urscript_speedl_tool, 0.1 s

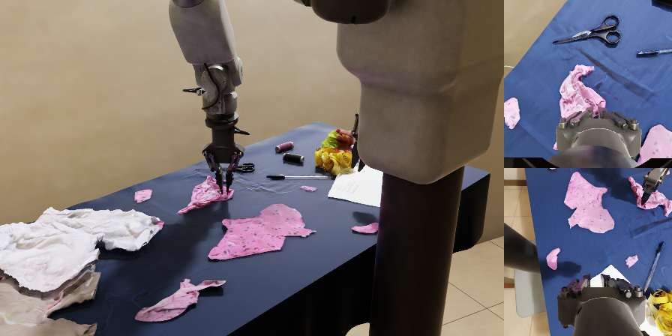R 234 534 1286, -33 93 -19, -50 0 87, 23. L -62 609 1312, 1 100 10, 100 0 -10, 11. Camera 625, 0 39 92, 100 0 0

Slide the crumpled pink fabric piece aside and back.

speedl(in_tool([0.000, 0.000, 0.000, 0.00, 0.00, 0.00]), a=5) # right
rq_move(192) # right
speedl(in_tool([0.000, 0.020, 0.003, 0.00, 0.00, 0.00]), a=5) # left
rq_move(222) # left
